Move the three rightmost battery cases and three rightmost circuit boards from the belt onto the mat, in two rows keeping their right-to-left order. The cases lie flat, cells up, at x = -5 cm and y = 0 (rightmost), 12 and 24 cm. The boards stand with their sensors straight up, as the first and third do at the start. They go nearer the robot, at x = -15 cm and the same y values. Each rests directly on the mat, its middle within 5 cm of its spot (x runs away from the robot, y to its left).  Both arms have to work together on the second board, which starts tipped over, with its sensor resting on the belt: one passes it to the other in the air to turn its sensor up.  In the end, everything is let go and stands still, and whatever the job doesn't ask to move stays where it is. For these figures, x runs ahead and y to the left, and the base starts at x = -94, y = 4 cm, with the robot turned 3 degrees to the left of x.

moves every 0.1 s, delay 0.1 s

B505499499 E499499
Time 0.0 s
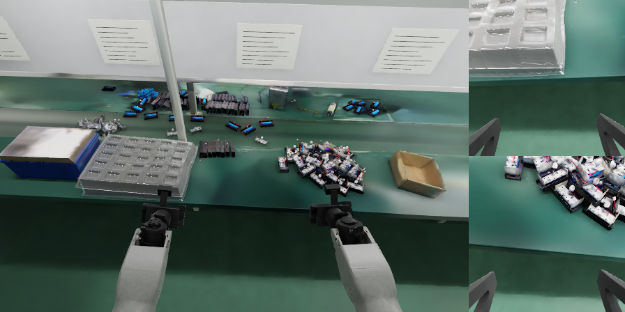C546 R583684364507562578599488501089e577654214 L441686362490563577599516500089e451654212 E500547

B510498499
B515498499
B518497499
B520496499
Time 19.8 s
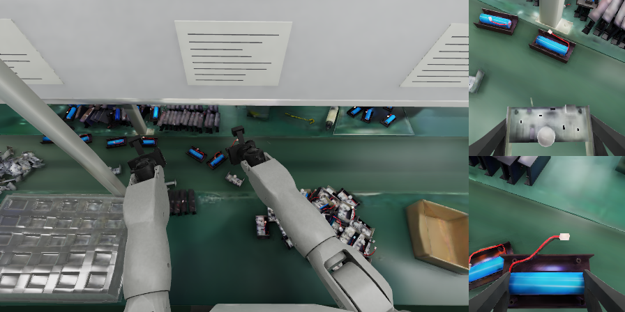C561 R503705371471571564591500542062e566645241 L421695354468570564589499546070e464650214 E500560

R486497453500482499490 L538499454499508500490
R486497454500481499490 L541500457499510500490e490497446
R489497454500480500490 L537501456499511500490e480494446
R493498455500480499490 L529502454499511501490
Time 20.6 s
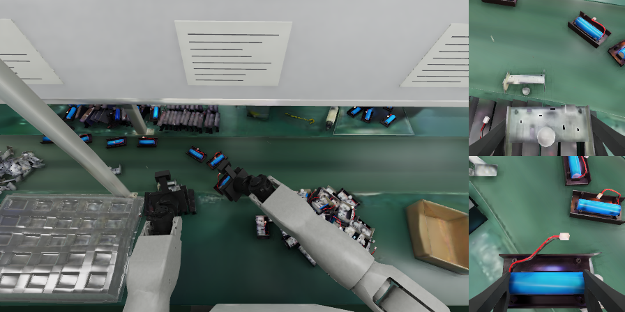C561 R492704332442573537554500584062e594645231 L450695321490571570599498516070e455644175 E500560

R506500455501480501490 L506509448499511502490
R509501455501481500490 L504510447500512502490e463474454
R513502457502482500490 L500513446499509501490e467471455
R513501457502482501490 L493514445499506501490
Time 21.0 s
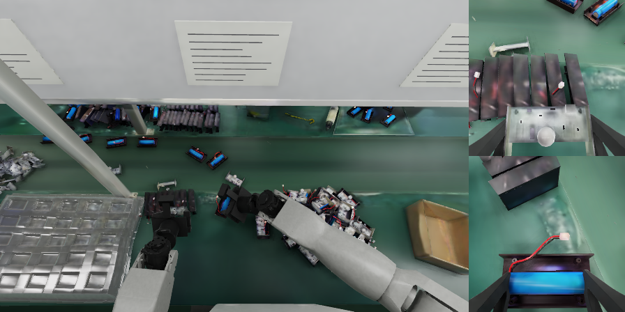C561 R494706311434572520530501596062e607641229 L453698301499570571600500501070e445635158 E500560

R514503457501483501490 L487515445
R514505458501485500490 L486517444
R512506463501488500490 L483520441
R510506466501490501490 L482521440
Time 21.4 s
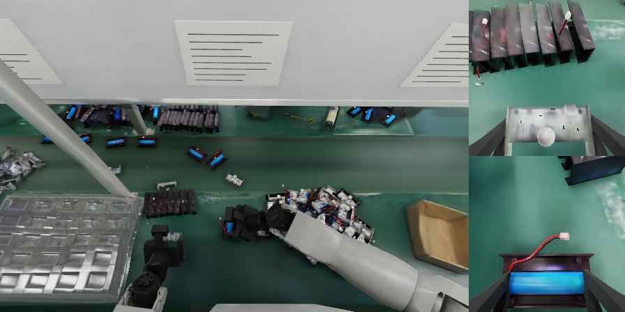C561 R499709293431572506508500600062e618637227 L447704279501569572600500499070e438622142 E500560

R507507473501493501490 L484522446
R506508476500495500490 L485523453
R504510483499497500490 L490520468
R501509489 L492517480
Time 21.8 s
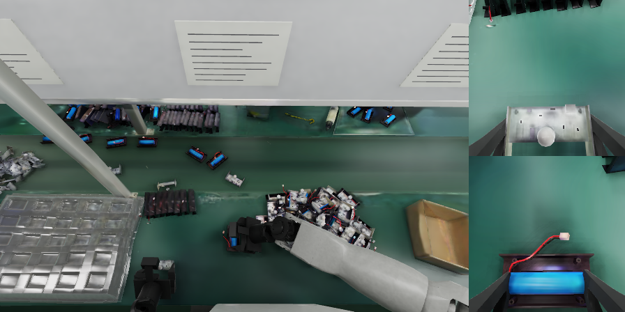C561 R501712285431573502502500600062e621635225 L443712263501571570600500499070e437615134 E500560

R500507496e496503493 L495512492
R499506498e496503494 L497509497
R498503498 L499505500e505503501
R495500498 L499501502e505502501
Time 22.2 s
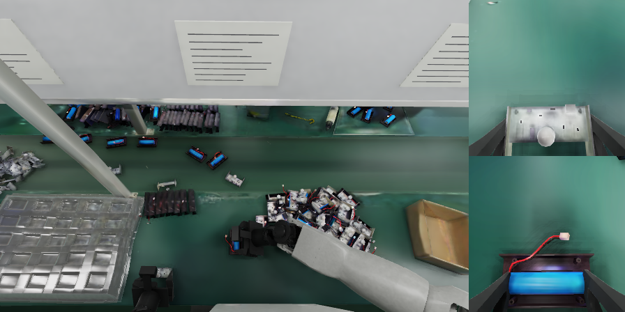C561 R503714285432573501502500600062e621636223 L441716261501571570600500498070e437614133 E500560

R495498499 L500499502
R497498499
R497498499
R497499499
R498499499
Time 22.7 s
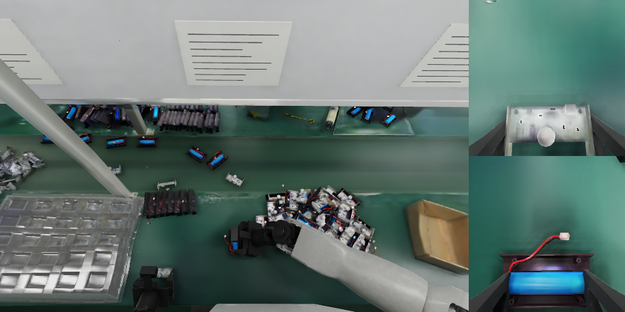C561 R502714285431573501502500600062e621636223 L442716261501571570600500498070e437615133 E500560

R498499499
hold
hold
R500500500500500501529 L500500500500500500521
R500500500500500500529 L500500500500500500521
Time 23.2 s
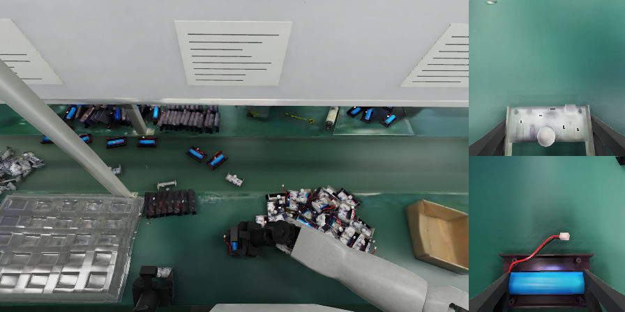C561 R501714285431572501501500600063e620636223 L441716261501571570600500499071e438615133 E500560

R500500500500500500526 L500500500500500500519
R501501500500500500507
hold
hold
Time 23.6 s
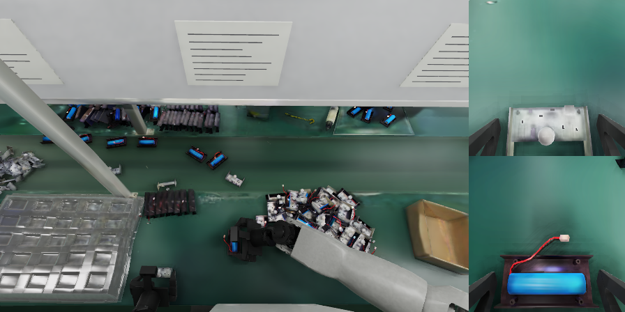C561 R501714285430572501501499600088e620636223 L441716261501571570600500499089e438614133 E500560

hold
R501498500 L500494497
R502495500 L499488495
R505489500 L501476502
R507484500 L503471505
R512483505 L506471528498503500500
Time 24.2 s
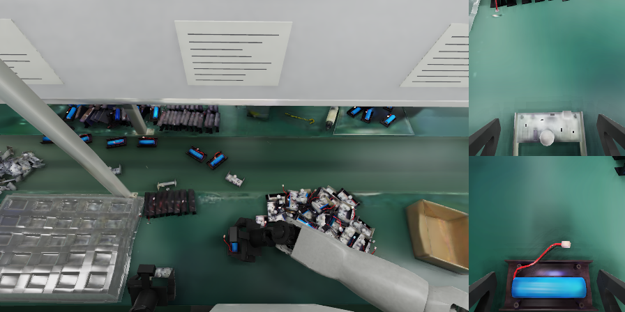C561 R501710284429571501500499600088e622635223 L442708262501571571600500498089e437615134 E500560

R514483510500502498500 L506475546498505501500
R512484516500503497500 L505480560500506501500
R509484520500504497500 L506483563501507500500
R507487528499505497500 L507490555499507500500
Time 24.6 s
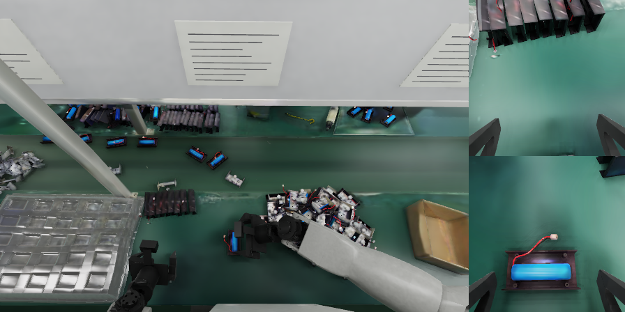C561 R505705288431573502504500600088e624633224 L444701281505573568600501491089e433621142 E500560

R506488534499506497500 L506494550498507501500e489527542
R505491541500508496500 L505495547498507501500
R503494543500509495500 L505495547499507501500
R498496543499510495500 L505495546499507501500
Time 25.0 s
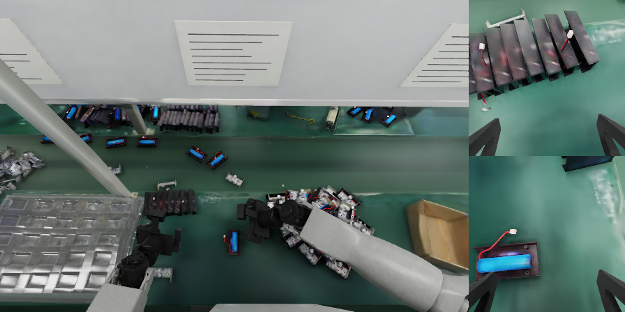C561 R508702302436576508514501599088e622634229 L447699299511575565598501482089e428631159 E500560

R498497545499511495500 L502495546499506501500
R498498546499511495500 L503495545498507501500
R498499545499511495500 L505495544498507501500
R498501545499511495500 L504495543498507501500
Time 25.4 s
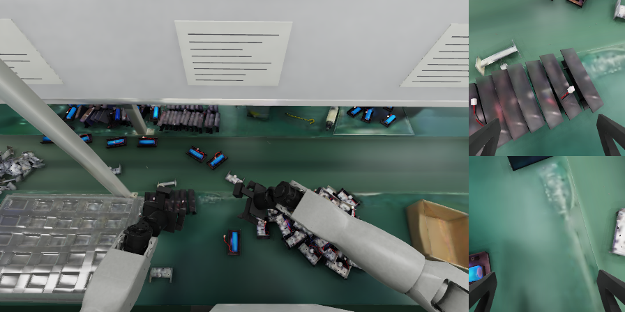C561 R508702318443581516529501596088e614636235 L449698315516577561596501473089e423637176 E500560

R497502545499511495500 L503495543499506501500
R496503543499510495500 L503496541499506501500
R496503542499509496500 L503497540498506502500e482501547
R495505537499507497500 L503497540498506502500e482499548
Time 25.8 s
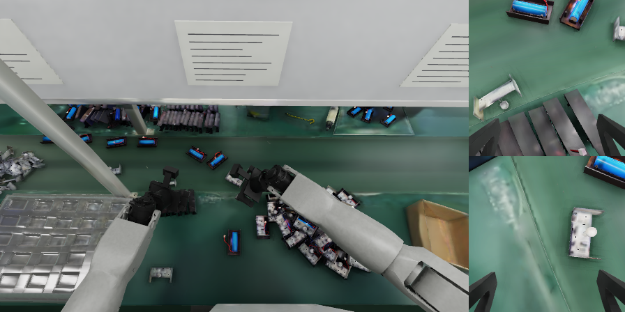C561 R507704334451585522541501591088e605638242 L452698330521579558594501465089e419640193 E500560

R496507533499506497500 L501496541499506502500
R496509525500505497500 L498495542499505501500
R496511521500504498500 L501496539498505501500
R496511513 L504497538498506501500
